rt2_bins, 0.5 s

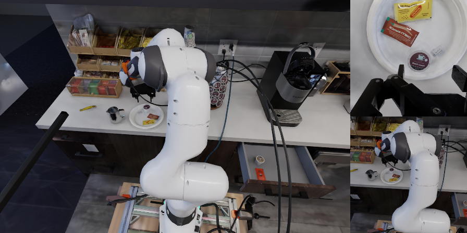R 571 287 112, 0 4 -100, -20 98 4, 76. Camera -204 2 852, 67 8 -74, 12 -99 0

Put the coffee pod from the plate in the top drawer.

0 128 128 120 129 128 128 37
